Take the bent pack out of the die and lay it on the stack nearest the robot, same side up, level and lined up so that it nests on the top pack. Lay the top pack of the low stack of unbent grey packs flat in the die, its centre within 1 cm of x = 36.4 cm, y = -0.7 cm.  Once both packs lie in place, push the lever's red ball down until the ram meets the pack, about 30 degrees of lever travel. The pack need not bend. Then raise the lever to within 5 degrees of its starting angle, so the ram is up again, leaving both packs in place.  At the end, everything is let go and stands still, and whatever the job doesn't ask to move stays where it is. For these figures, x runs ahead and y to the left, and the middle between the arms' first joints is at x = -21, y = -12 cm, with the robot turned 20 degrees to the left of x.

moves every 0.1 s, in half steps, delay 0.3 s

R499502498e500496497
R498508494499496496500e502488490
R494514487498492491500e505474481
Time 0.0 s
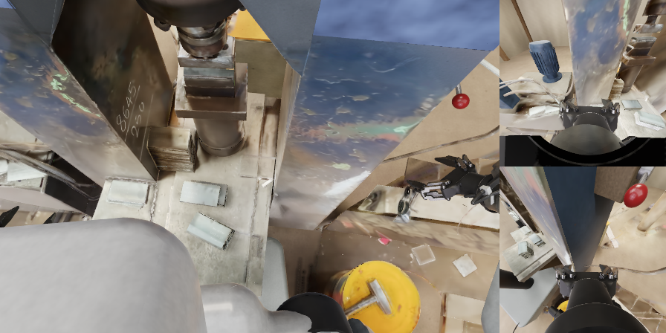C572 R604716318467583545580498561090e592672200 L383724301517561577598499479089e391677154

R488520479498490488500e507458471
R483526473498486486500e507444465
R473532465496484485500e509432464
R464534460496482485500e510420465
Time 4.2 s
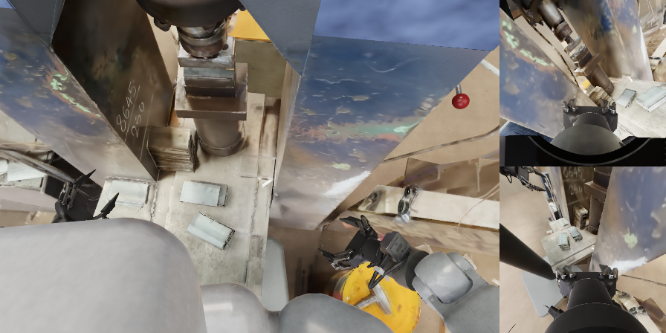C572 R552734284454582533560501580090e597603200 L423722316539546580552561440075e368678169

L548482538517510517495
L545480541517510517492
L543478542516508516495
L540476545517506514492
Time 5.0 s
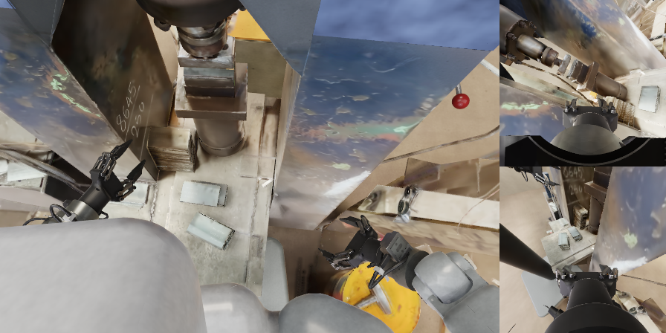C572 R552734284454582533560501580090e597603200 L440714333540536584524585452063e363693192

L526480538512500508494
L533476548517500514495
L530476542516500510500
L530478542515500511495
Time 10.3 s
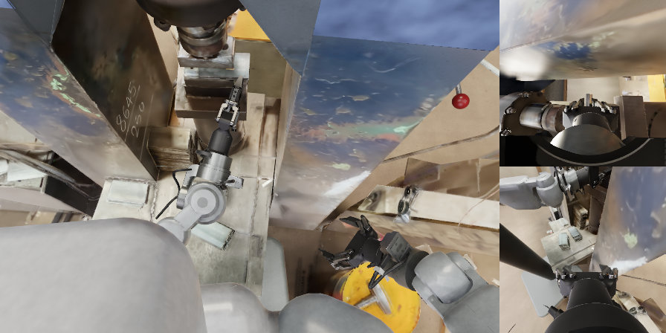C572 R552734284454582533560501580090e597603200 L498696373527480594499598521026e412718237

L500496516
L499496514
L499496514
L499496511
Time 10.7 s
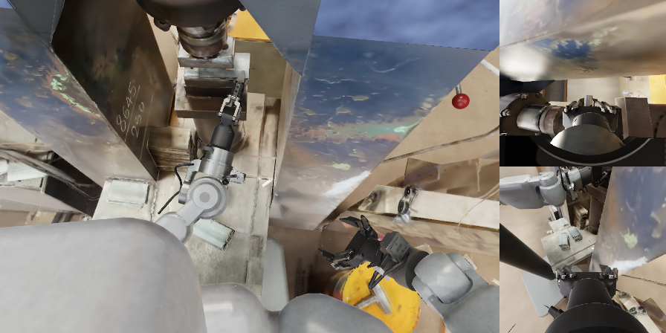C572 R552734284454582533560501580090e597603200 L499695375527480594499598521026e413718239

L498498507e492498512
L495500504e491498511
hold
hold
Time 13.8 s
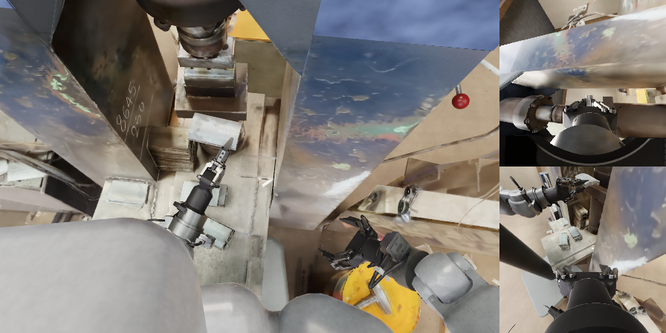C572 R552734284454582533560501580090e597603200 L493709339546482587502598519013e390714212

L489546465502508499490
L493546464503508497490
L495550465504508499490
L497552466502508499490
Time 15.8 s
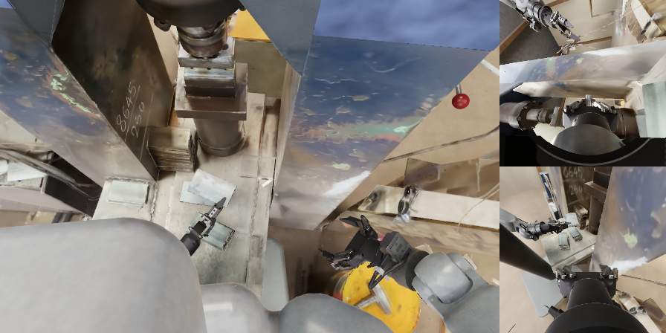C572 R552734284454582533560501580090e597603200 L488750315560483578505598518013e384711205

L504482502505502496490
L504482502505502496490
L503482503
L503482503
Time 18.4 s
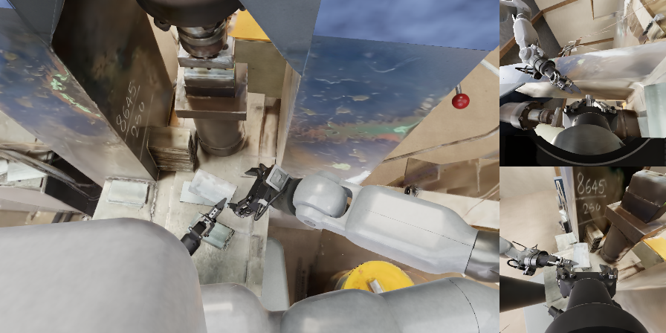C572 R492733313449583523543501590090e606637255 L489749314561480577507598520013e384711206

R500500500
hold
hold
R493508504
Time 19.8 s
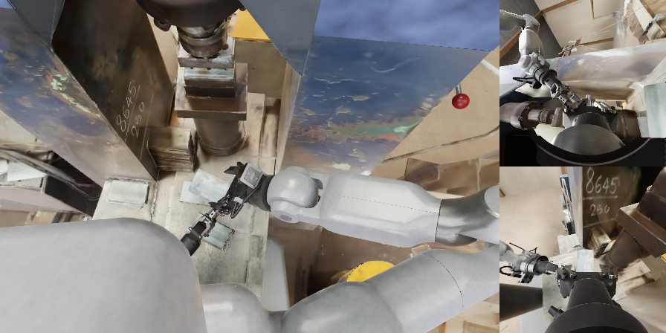C572 R483739315448582522540501592090e601642271 L489749314561481577507598520013e384711206

R490514501
R493514501
R493512501e488494523
R493510501e488490523
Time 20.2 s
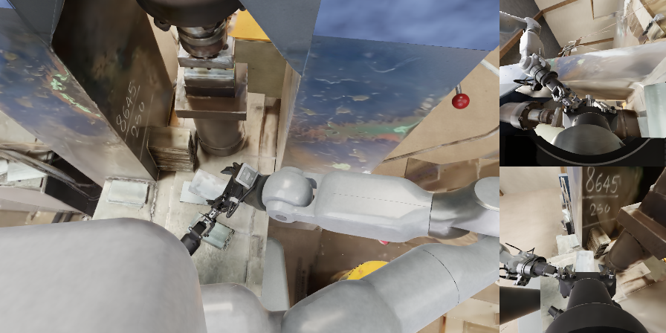C572 R481741316448582523541500591083e599643274 L489749314561481577507598520013e384711206

R495508504
R494508505
R495508504
R496508501
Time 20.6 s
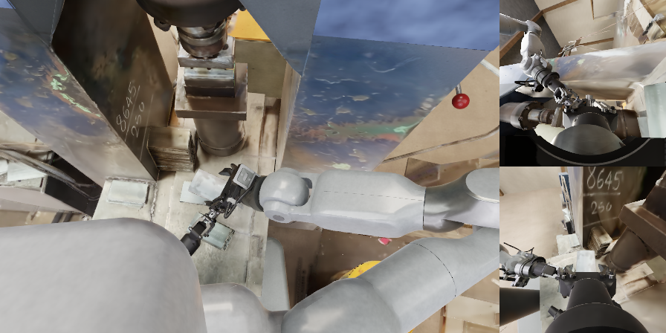C572 R480743316448582523540501591083e597643278 L489749314561481577507598520013e384711206

R496508501
R494510500e488494520
R493510501e488494520
R495508504
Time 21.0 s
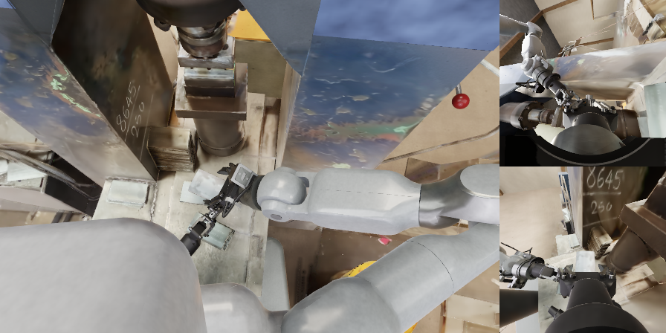C572 R479744317448582523540500591083e595643280 L489749314561481577507598520013e384711206

R494506505
R495508504
R497506500
hold
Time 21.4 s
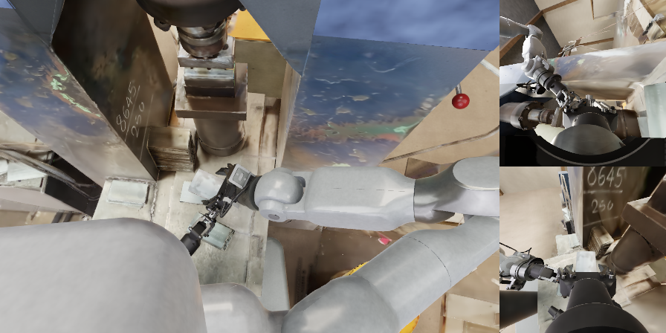C572 R478746317448582523540500591083e594643282 L489749314561480577507598520013e384711206

R502500499500502500460
R500500500500502500460
R499500496500500500460e497494505
R499500498500500500460
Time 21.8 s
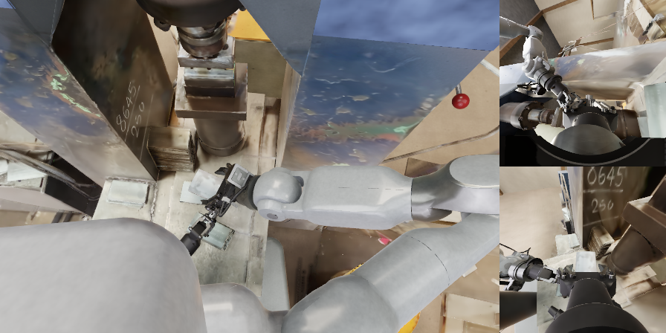C572 R477747318448582523541500591077e593643283 L489749314561480577507598520013e384711206

R500500500500500500460
R500500500500500500460
hold
hold
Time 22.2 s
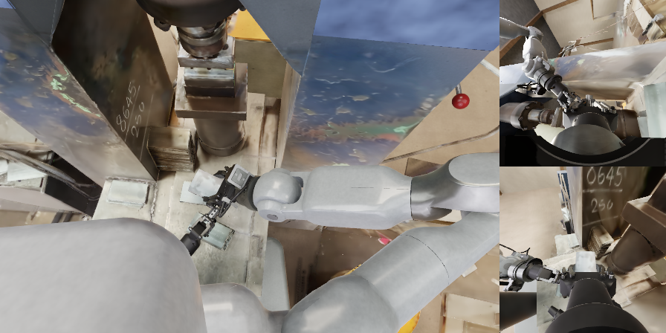C572 R477747318448582523541500591065e593643284 L489749314561481577506598520013e384711206

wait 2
L501498502500500500515
L501498502500500500515
L500500500500498500513
R497496500 L499506498
R497496500 L500508497
R497496500 L500508497
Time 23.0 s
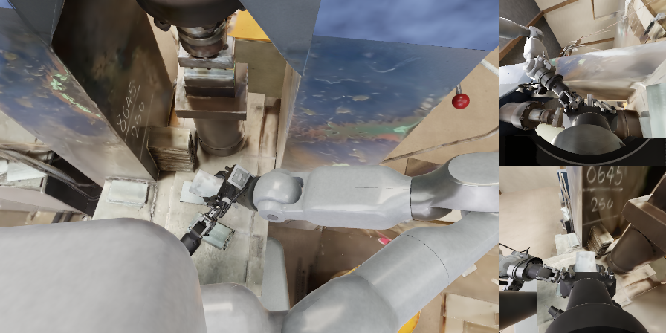C572 R478747317448583523541500591065e593642284 L489747315561480577507598520026e384711206

R498498501 L500508497
R498498501 L479514475
L460518455
L461518457
L457496471493504504505
L444478477487508506505
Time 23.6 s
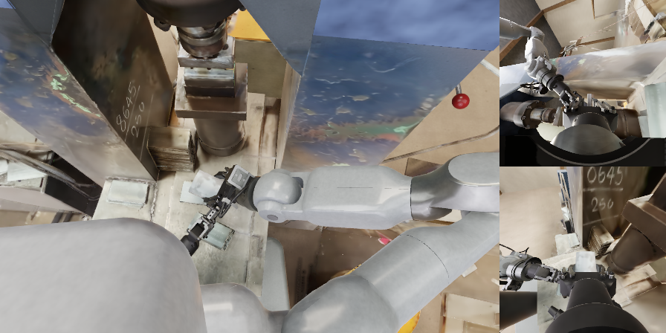C572 R478747317448583523541500591065e593642284 L486749312560480577507598520027e383710204

L456476485493506504500
L463468487493506504507
L456470488487508506507
L452468493490508506505
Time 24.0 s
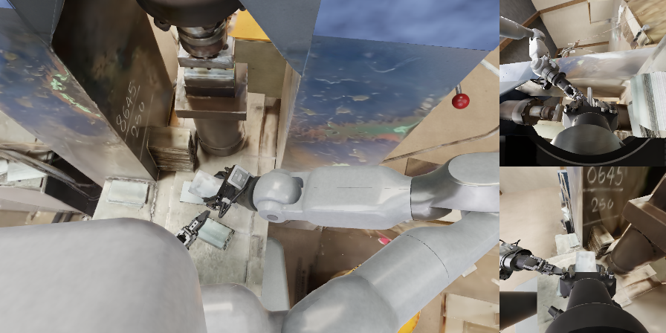C572 R477747317448582523541500591065e593642284 L476749306563487576504599514032e371702200

L478476495494504502500
L484482493494502502506
L479484491494504502506
L478484495494504502500
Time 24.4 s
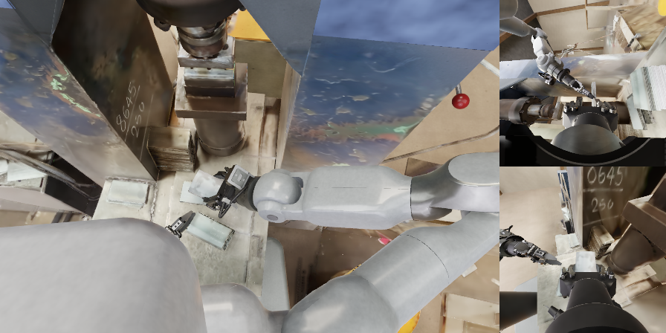C572 R477747317448582523541500591065e593642284 L467744303567495574500600506038e359693199

L482488497494502502500
L488488495
L489492496498502501500
L492494496497504503500
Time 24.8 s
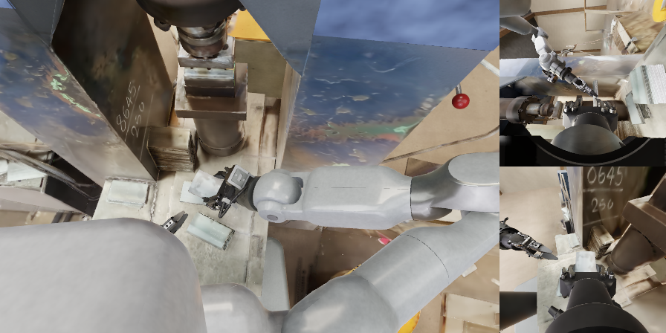C572 R477747317448582523541500591065e593642284 L463742302569500573498600502044e354687199

L490494498
L490492498497502500500
L492494496
L495496497
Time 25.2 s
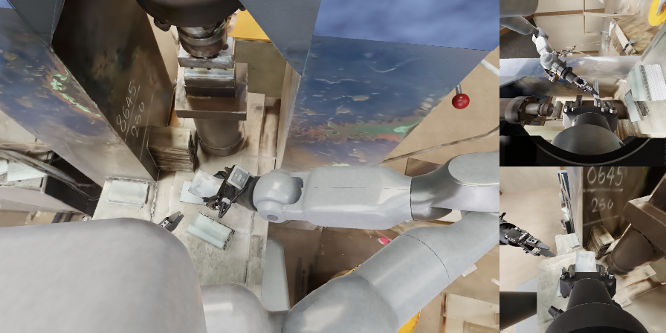C572 R477747317448582523541500591065e593642284 L461741302570502571497600501044e351684199

hold
hold
hold
hold
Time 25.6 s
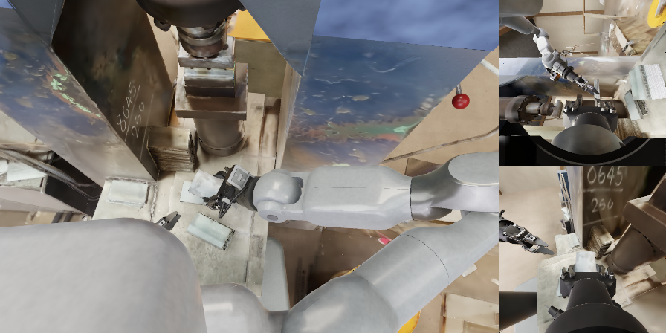C572 R477747317448582523541500591065e593643284 L460740301570503571497600499044e349682199

R500504494
R501510489
R505518481
R507522474
R507524471
R505520475
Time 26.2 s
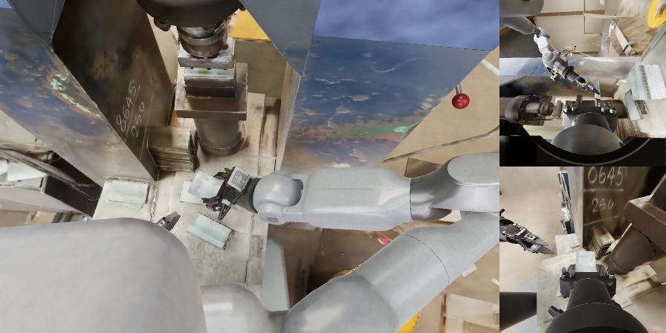C572 R477748316448582524541500591065e593643284 L460740301570503571497600499044e349682199

R506520476
R505520478
R505522472497502500490
R505522472
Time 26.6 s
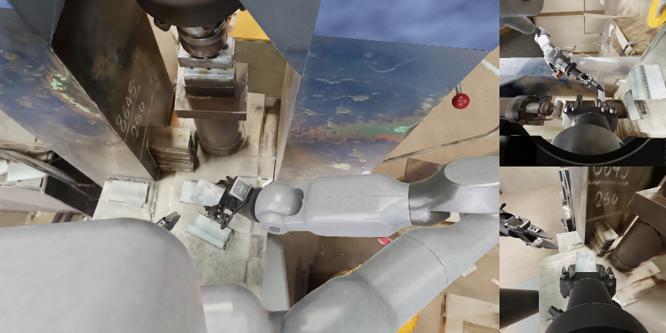C572 R478752312448582524541500591065e593645283 L460740301570503571497600499044e349682199

R504522471
R505522472
R504522471
R504522471
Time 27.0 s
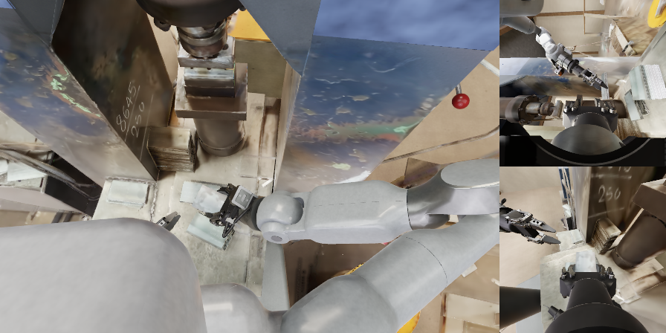C572 R479755308448582524542500591065e593646283 L460740301570503571497600499044e349682199

R504524471
R505524472499502498490
R506518479
R504518476
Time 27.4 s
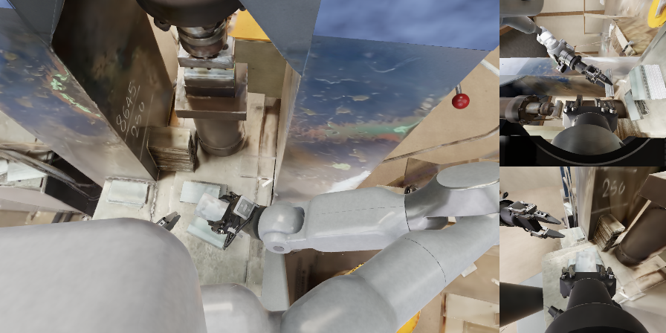C572 R480759304448582524542500591065e593648282 L460740301570503571497600499044e349682199

R501518476
R504522473
R505520478
R506518479
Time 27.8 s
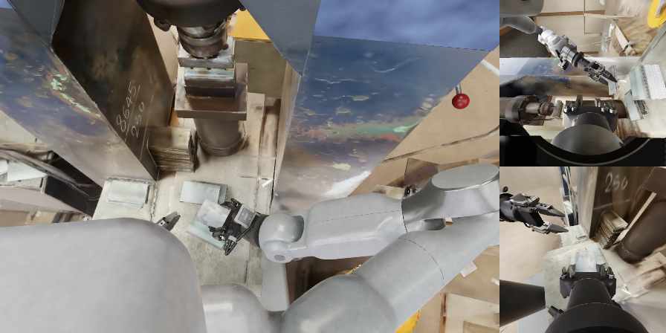C572 R481762300449582525543500590065e593650282 L460740301570503571497600499044e349682199

R505516481
R503514485
R503514487
R503512487
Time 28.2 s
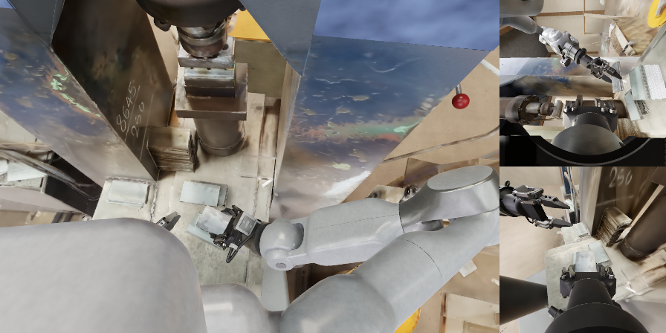C572 R481765296449582525543500590065e592652282 L460740301570503571497600499044e349682199

R504512486
R503512485
R503512487
R503512487
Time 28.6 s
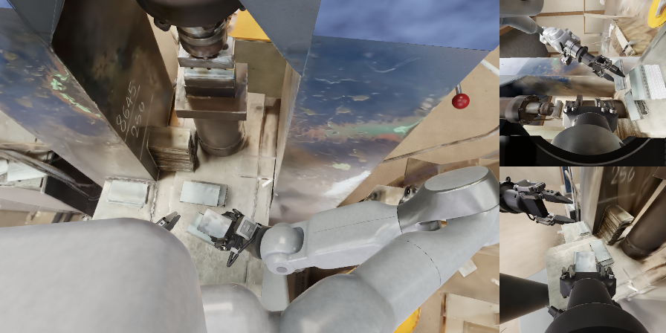C572 R482767295449582525543500590065e592653282 L460740301570503571497600499044e349682199

R504510489
R503510487
R503510487499502498490
R503510487
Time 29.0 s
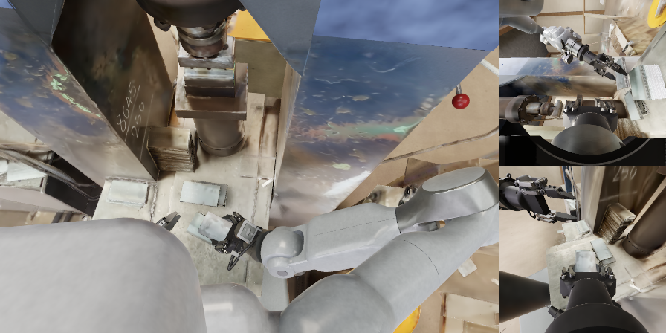C572 R482768293449582524543500590065e591655282 L460740301570503571497600499044e349682199

R501510486
R503510487
R504510489
R503510487
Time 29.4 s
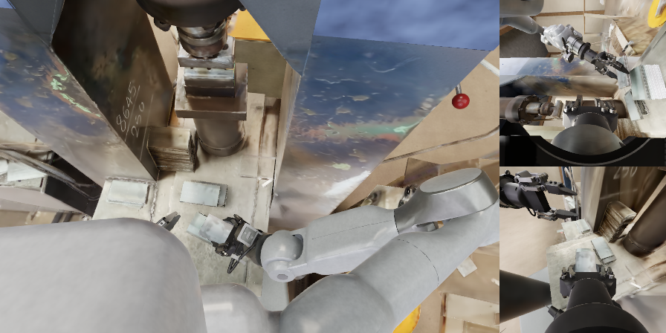C572 R482769292449582525544500590065e591656282 L460740301570503571497600499044e349682199

R502508490
R502506493
R502504496
R500504494
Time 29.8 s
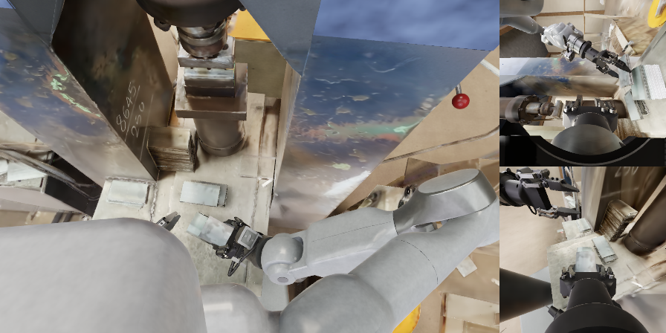C572 R482770290449582525544500590065e591656282 L460740301570503571497600499044e349682199

R500504494
hold
hold
hold
R488504505
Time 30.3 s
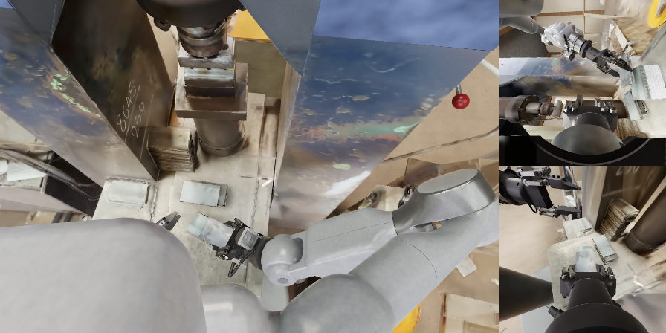C572 R483771290449583525544500590065e590657282 L460740301570503571497600499044e349682199

R479506510
R472506513
R479504510
R479506510
R479508512
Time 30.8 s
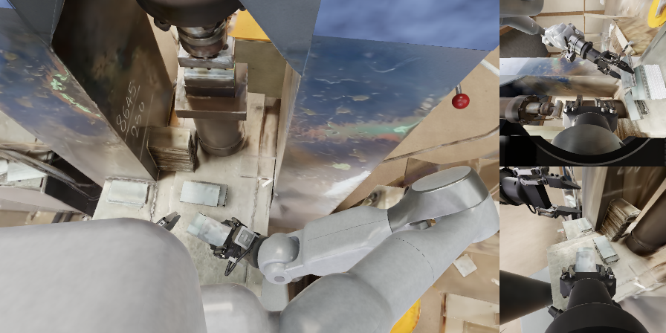C572 R480772291449583525544500590065e588659284 L460740301570503571497600499044e349682199

R475508513
R479506510
R482508507
R484512508
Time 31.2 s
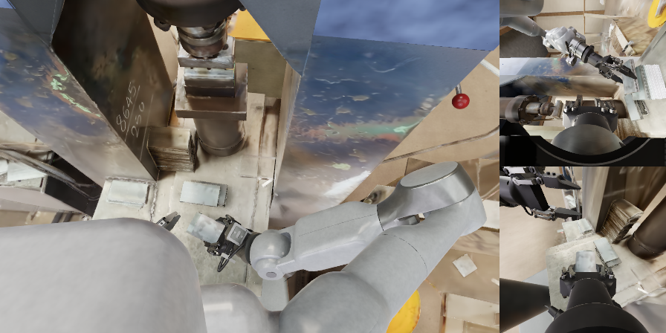C572 R476773293449583524544501590065e585661287 L460740301570503571497600499044e349682199

R488514507
R494512505
R498512501
R498510501
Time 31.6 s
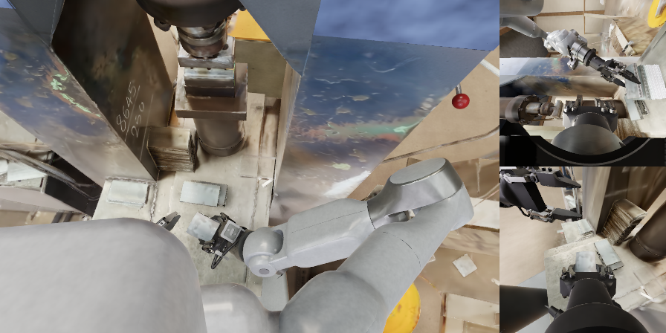C572 R473775294449583524544500590065e582663289 L460740301570503571497600499044e349682199

R497506500
R497504500
R500502500500498500515
R502502499500498500515
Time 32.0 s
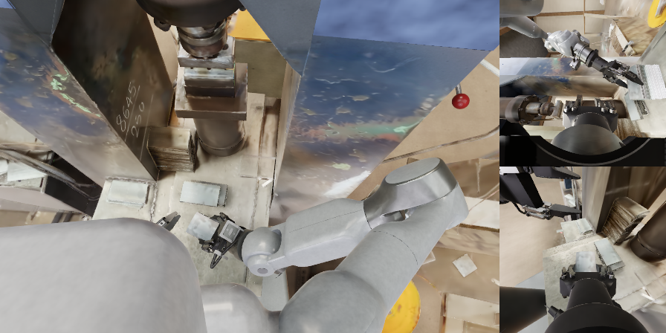C572 R472777295449583525544500590065e581665290 L460740301570503571497600499044e349682199

R503502497500500500513
R506506498
R506506498
R506504498
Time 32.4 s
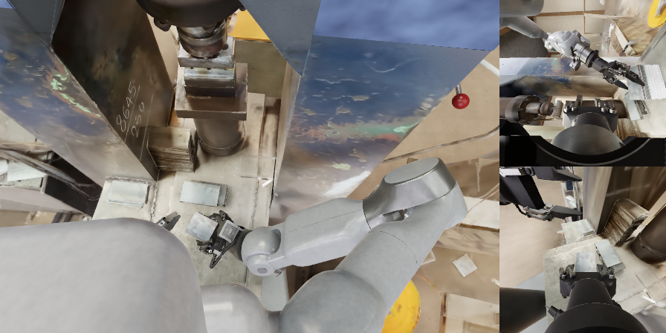C572 R471777295448582525543500590078e581665290 L460740301570503571497600499044e349682199

R504504499
R503490500
R503478500
R500468503
R498474504
